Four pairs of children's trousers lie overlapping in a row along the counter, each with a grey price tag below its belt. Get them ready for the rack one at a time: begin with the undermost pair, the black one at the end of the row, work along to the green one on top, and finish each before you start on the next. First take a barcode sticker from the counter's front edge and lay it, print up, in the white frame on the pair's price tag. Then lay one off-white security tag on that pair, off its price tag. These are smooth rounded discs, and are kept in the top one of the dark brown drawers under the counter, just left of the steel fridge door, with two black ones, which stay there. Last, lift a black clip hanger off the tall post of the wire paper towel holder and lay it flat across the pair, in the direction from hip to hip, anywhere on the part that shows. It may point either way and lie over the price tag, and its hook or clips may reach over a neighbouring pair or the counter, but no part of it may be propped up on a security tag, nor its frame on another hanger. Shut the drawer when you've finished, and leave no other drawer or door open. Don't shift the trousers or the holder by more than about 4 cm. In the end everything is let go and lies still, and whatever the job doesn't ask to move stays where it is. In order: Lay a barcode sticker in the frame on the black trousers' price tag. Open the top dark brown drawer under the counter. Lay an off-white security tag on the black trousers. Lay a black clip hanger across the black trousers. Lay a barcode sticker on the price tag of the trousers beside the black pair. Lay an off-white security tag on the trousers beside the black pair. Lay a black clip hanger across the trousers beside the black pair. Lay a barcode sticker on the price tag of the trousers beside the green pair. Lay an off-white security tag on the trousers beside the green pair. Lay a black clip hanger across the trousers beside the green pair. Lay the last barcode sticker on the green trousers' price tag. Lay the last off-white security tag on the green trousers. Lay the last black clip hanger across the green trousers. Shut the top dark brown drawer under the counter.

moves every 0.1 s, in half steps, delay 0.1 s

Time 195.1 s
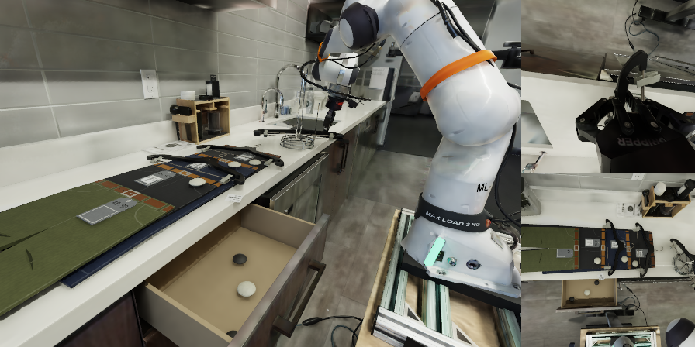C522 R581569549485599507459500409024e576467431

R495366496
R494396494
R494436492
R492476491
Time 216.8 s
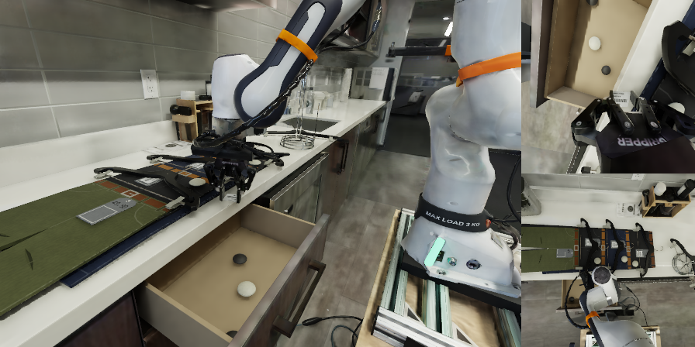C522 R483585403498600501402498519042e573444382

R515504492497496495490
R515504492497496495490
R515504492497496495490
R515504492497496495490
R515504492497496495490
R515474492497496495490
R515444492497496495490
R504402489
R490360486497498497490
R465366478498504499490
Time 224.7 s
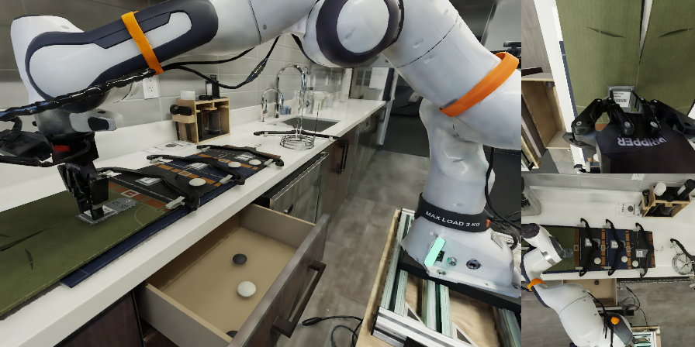C522 R414576367500600500414500552042e532487371

R503504499
R504502499
R504500501
R504498501
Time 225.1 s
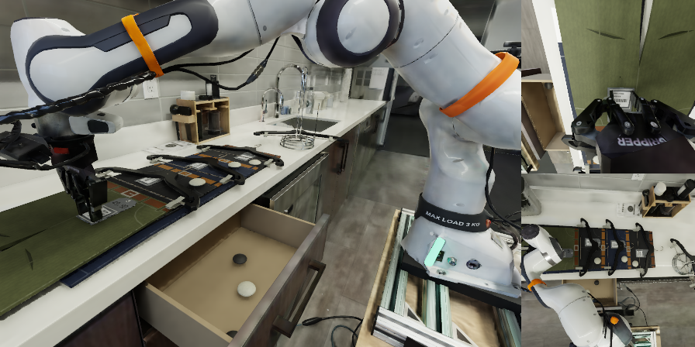C522 R414577367500600500414500552042e532487370

R504498501
R504498501
R504496501
R504498501
R504498501
R504498501500500500514
R504498501500500500512
R502498501500500500512
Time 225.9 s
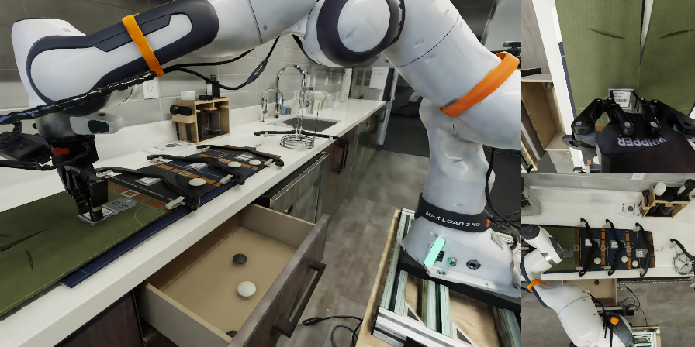C522 R414577367500600500414500552047e532486370

hold
hold
hold
hold
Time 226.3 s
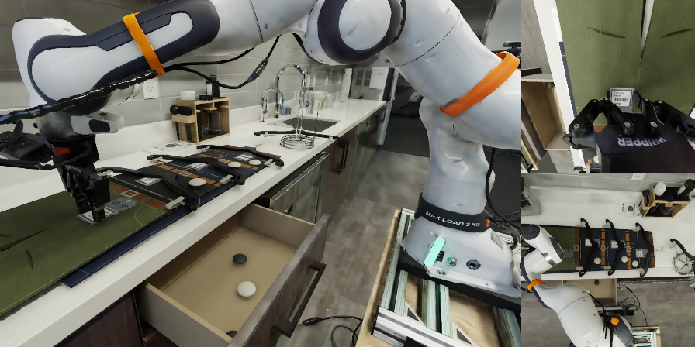C522 R415577367500600500414500552054e533485370

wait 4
R500454500
R502408501
R527396500501492498506
R557402499499486496506
R584442501501478496500
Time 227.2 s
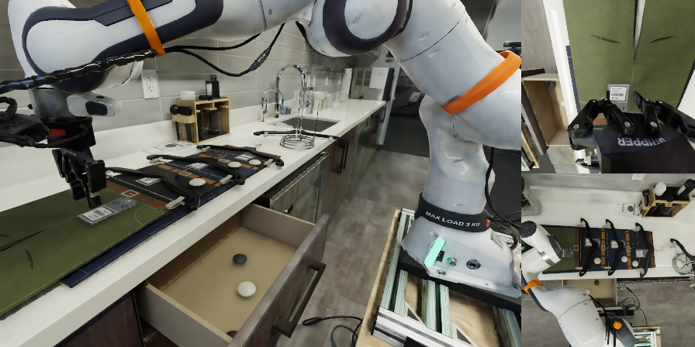C522 R414567366498600500414498551058e535481370

R606478502502472494500
R616504504502470494500
R618514504501468496500
R618514506503468499500
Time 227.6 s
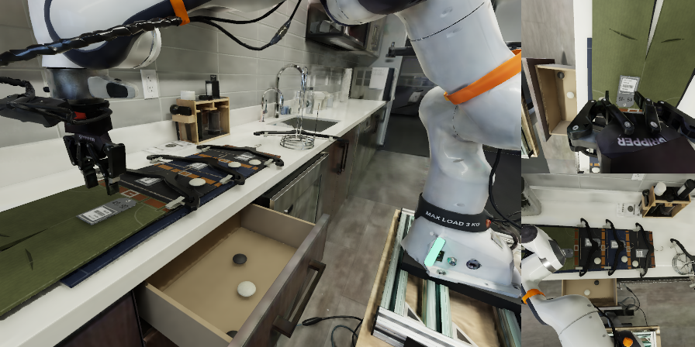C522 R426562366499600499409500542060e543468371

R618508506503468499500
R616504505504468499500
R614502505504468501500
R609502506504466501500
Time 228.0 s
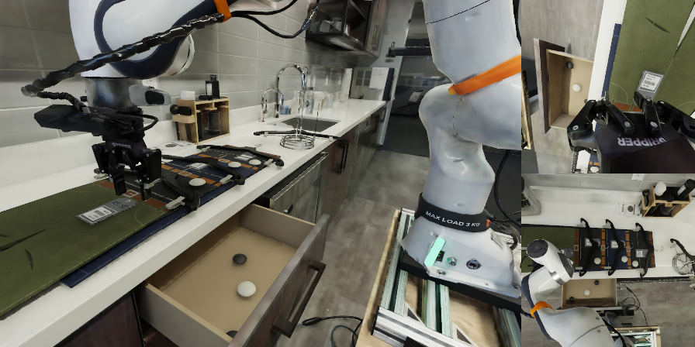C522 R441565366501600498405501531060e553457372

R608502505504466501500
R605502506503466503500
R601500507503466503500
R601500507503466503500
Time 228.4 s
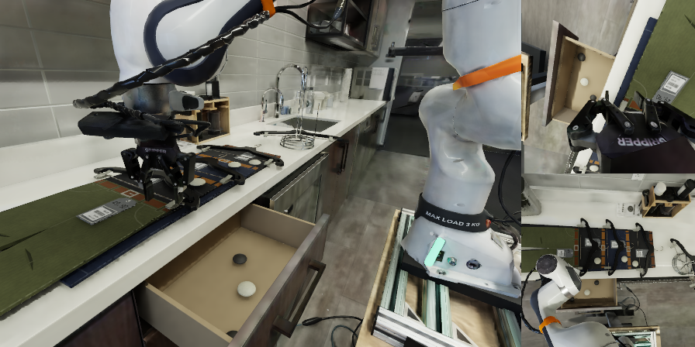C522 R456567366501600498402502518060e563449373

R598498508503466503500
R596498508503466503500
R594498509505466504500
R592498508505466504500
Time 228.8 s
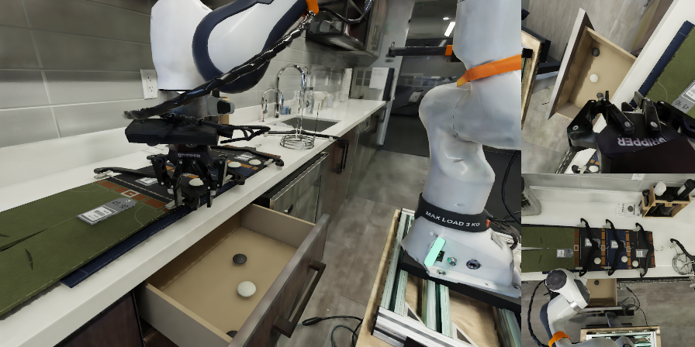C522 R471569365502600498400502504060e573444374

R590496508503466505500
R587502509503466505500
R585508510503464505500
R575526509503468505500
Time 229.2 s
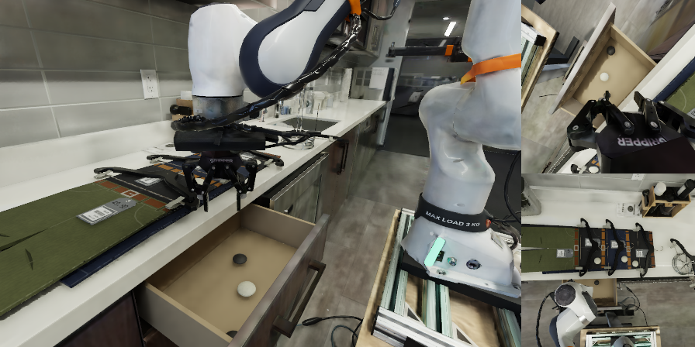C522 R485571365502600498400501491060e583440374

R565540508503470503500
R544556508503478503500
R525568508503484503500
R504576508503488503500
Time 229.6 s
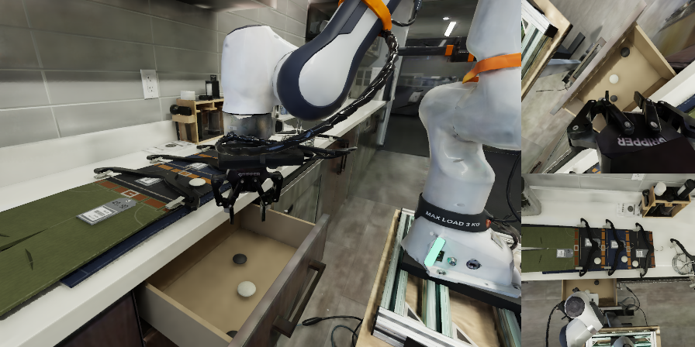C522 R497578365501600498402501481060e587439375

R489586507503490503500
R479594508504492501500
R475598507504492501500
R471600505504492501500
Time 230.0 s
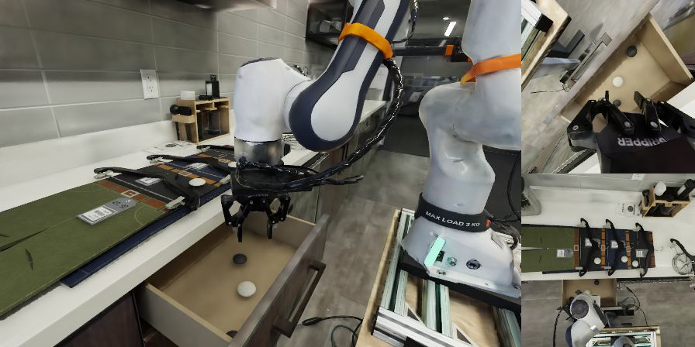C522 R500590366500600499402500480060e581441374

R471602505504492501500
R469596505502494501500
R467586504503494499500
R463574505
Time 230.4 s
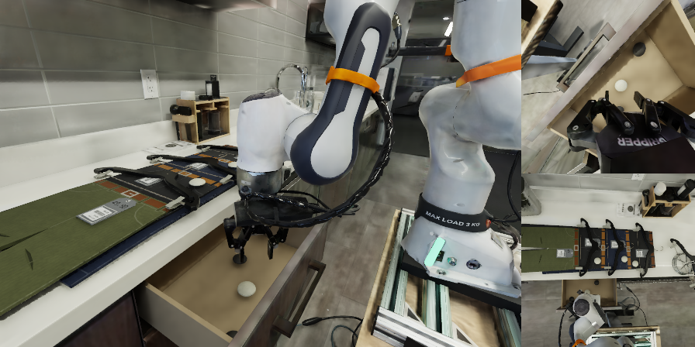C522 R502603366500600499402500479060e569446373

R461552502
R459544504
R461538502
R463534503
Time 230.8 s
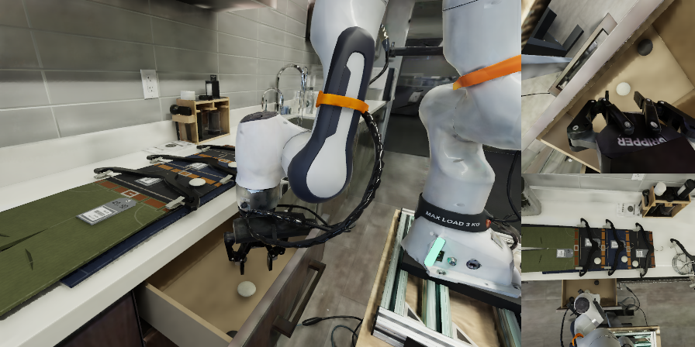C522 R501611366501600499402501479060e562450372

R465534504
R465532504
R465532504
R465532504
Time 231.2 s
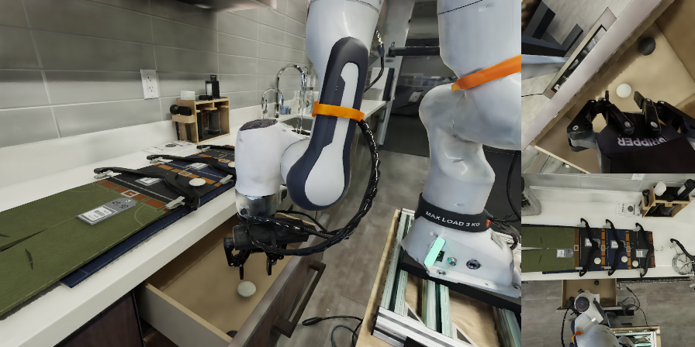C522 R501614366501600499402501479060e559452372

R465530504
R465524504
R465518504
R468514502
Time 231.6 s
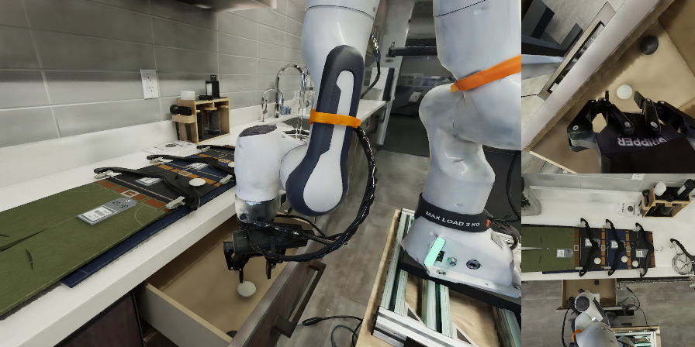C522 R501617366501600499402501479060e556454371

R468512502
R472510502
R480508502
R491506501
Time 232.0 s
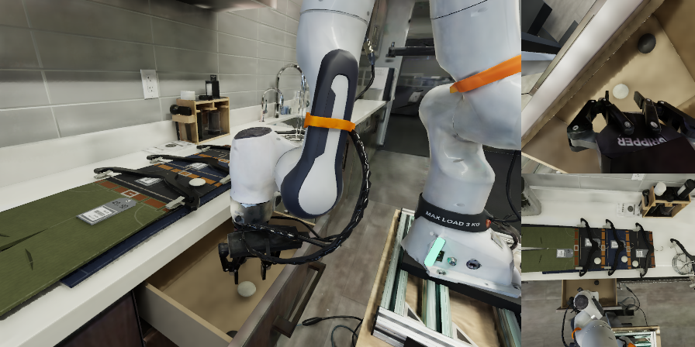C522 R498618366500600500403500477060e554456371

hold
hold
R504496499
R504494499
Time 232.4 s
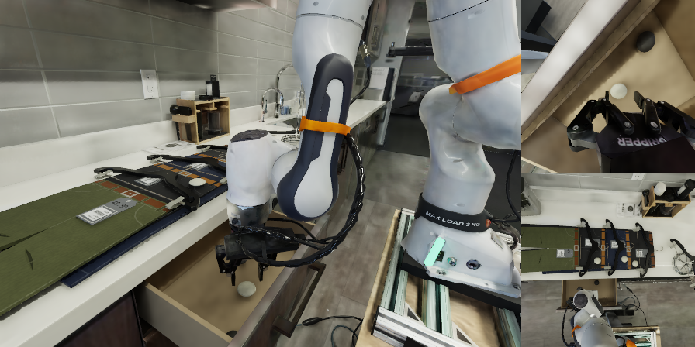C522 R496619366500600500403500476060e553457371

R504494499
R504494499
R504494499
R504494499
R504494499
R503494499
R503494499
R503496499
hold
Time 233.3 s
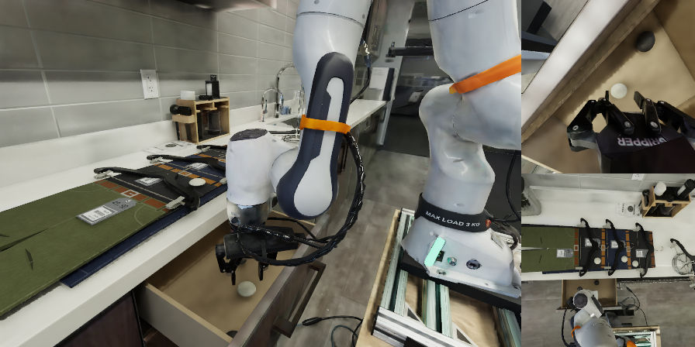C522 R496618366500600500403500476060e553457371

R504500499
R504500499
R504500499
hold
hold
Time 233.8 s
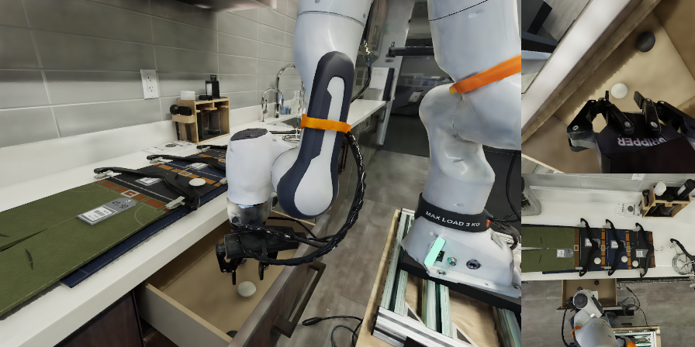C522 R497618366501600500403501476060e554456372

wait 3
R496514505
R493528510
R493546508
R492562506
R489566503
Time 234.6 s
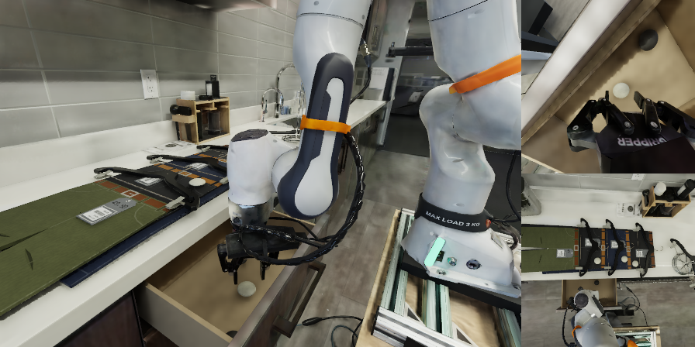C522 R498620367501600500403501477060e553457372

R483562501
R479548500
R477534501
R479524502
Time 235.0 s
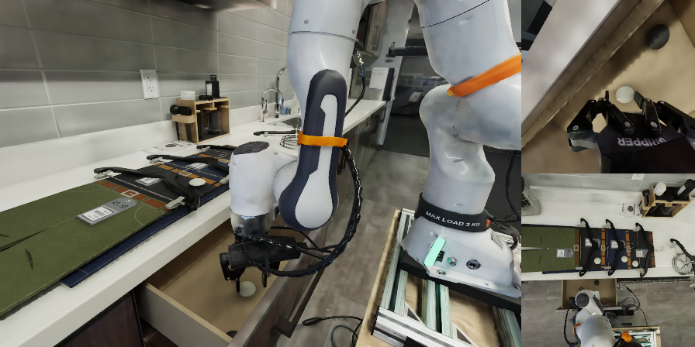C522 R499625367502600500403502477060e549461372

R479520502
R481518500
R481518500
R485518501499498504470
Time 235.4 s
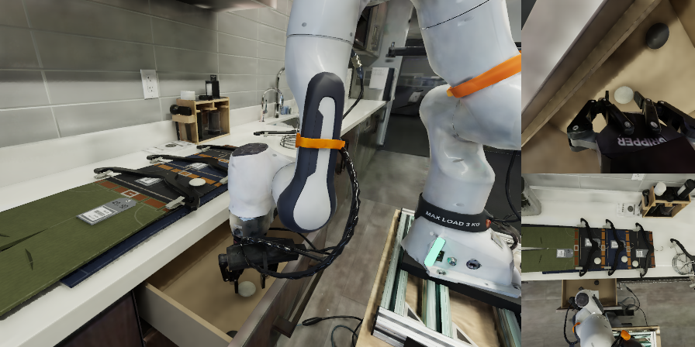C522 R498626367501600500403501477060e548462371

R489516501499498502470
R495510503499498502474
R497504501500498500483
R500500500500500500487
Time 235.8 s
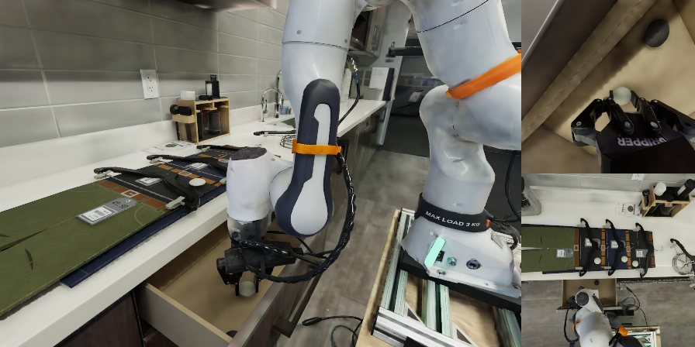C522 R496628368500600500403500477043e546464371

R500500500500500500487
R500500500500500500487
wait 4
R500460500
R500420500
R502380501
